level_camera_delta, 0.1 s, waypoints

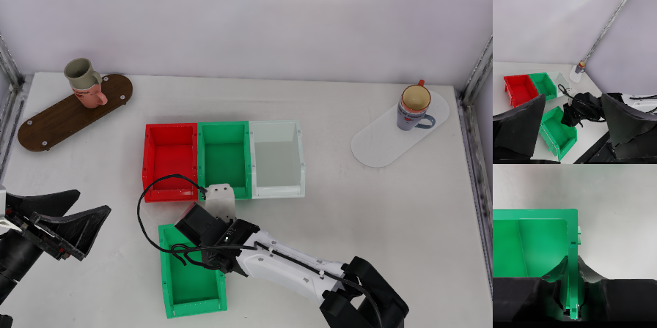R -60 1111 446, -13 84 52, 99 6 14, 10. L -249 783 395, 55 -14 82, 70 -47 -54, 83. Camera 1196, 0 86 51, 100 0 0

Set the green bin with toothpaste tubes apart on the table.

R502515498502505497490 L500500500
